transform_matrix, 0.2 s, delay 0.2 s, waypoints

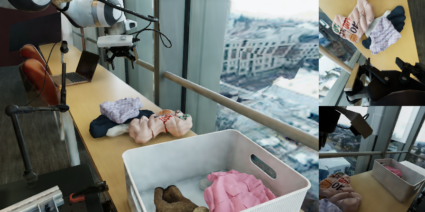R 543 602 271, 16 20 -97, -90 43 -6, 86. Camera 295 -420 527, 35 85 -39, 92 -38 0
matrix: -0.406 -0.899 0.162 0.543 -0.880 0.433 0.196 0.602 -0.246 -0.063 -0.967 0.271; gripper: 0.086

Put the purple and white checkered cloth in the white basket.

matrix: -0.421 -0.893 0.159 0.541 -0.879 0.445 0.170 0.603 -0.223 -0.068 -0.973 0.270
